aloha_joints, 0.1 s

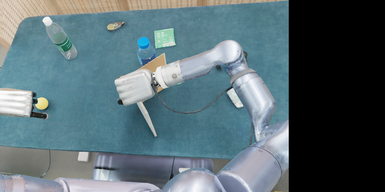R joints 38 -99 85 -76 125 77 53, 327 -25 220, 22 13 -97, -52 85 0, 37, tips -20 97 114, -37 134 134, -33 84 76, -47 88 63, -61 83 52. L joints -51 -49 27 -72 139 88 -4, 255 315 194, 0 10 -100, -3 -99 -10, 81, tips 4 83 129, 19 153 144, 24 80 83, 42 84 81, 55 82 65. Camera 3 -198 858, 43 19 -88, 10 -98 -16
[-0.898, -0.861, 0.479, -1.254, 2.428, 1.539, -0.073, 0.84, 0.004, 0.083, 0.129, 0.019, 0.153, 0.144, 0.024, 0.080, 0.083, 0.042, 0.084, 0.081, 0.055, 0.082, 0.065, 0.661, -1.725, 1.484, -1.332, 2.174, 1.343, 0.921, 0.38, -0.020, 0.097, 0.114, -0.037, 0.134, 0.134, -0.033, 0.084, 0.076, -0.047, 0.088, 0.063, -0.061, 0.083, 0.052]

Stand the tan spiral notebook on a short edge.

[-0.898, -0.861, 0.479, -1.254, 2.428, 1.539, -0.073, 0.83, 0.005, 0.082, 0.130, 0.018, 0.153, 0.144, 0.024, 0.080, 0.083, 0.042, 0.084, 0.081, 0.055, 0.082, 0.065, 0.694, -1.650, 1.539, -1.400, 2.213, 1.340, 1.032, 0.46, -0.020, 0.098, 0.113, -0.037, 0.133, 0.134, -0.033, 0.084, 0.076, -0.047, 0.088, 0.063, -0.061, 0.083, 0.052]
